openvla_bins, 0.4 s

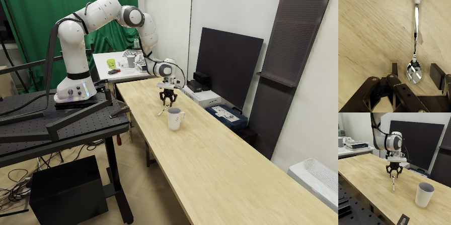R -12 -58 1467, -7 95 31, -92 -18 35, 50. Camera 685, 0 -87 -49

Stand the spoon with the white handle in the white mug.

128 128 128 128 128 128 151
